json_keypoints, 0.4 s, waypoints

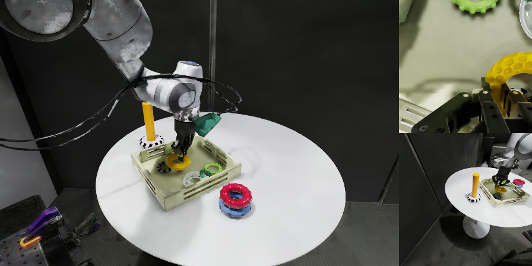R 628 67 42, -6 8 -99, -94 -34 2, 16. Camera 187 -489 531, 60 64 -48, 72 -69 0
{"arm": {"points": [634.7, 56.4, 161.5, 644.9, 72.7, 41.7, 611.2, 60.4, 42.5]}}

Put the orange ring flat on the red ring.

{"arm": {"points": [636.6, -41.9, 218.6, 641.2, -28.7, 99.0, 622.4, -35.6, 99.2]}}
